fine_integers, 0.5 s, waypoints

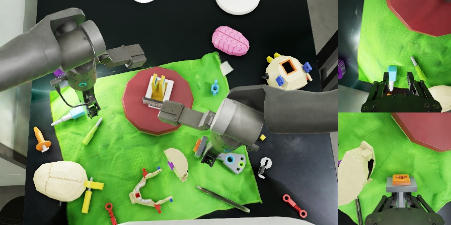R 291 -77 15, 4 9 -100, 91 -42 0, 16. L 396 199 48, -6 13 -99, -87 -49 -1, 34. Camera 105 19 891, 30 -1 -95, -3 -100 0
29144,-7659,1489,-25975,-16665,-1288,1583,39635,19865,4819,-26374,15348,1862,3404

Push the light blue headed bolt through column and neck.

29138,-7672,1485,-25977,-16666,-1285,0,39950,21588,4926,-25323,15403,3538,3278
